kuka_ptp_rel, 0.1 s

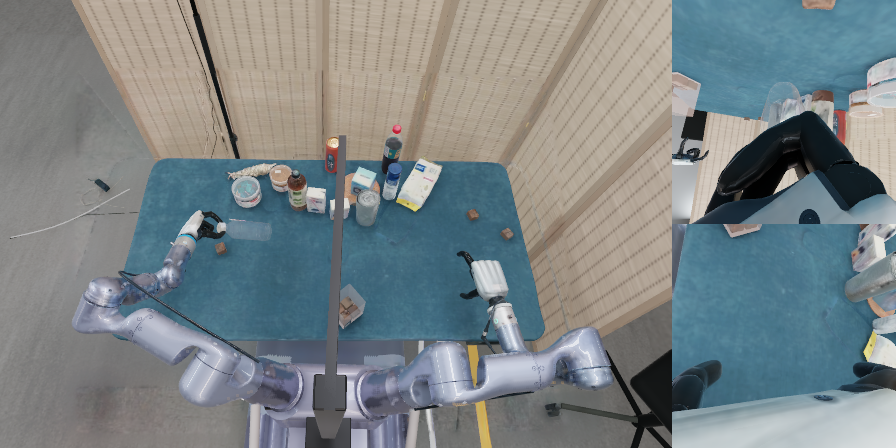R joints 7 -54 2 -103 -91 82 0, 327 -359 215, 31 53 -79, 90 11 43, 102, tips -16 72 136, -21 161 137, -27 79 86, -39 82 70, -56 79 65. L joints -32 -58 -22 -92 34 29 -17, 471 360 165, 30 -82 -49, 91 41 -11, 31, tips 8 97 112, 28 126 138, 30 80 88, 41 82 68, 57 79 64. Camera -136 0 1289, 50 0 -87, 4 -100 2

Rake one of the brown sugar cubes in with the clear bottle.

L: PTP_REL {A1 -2.01, A2 0.09, A3 1.76, A4 -1.74, A5 -1.47, A6 2.84, A7 3.37}
L: GRIP(0.0)
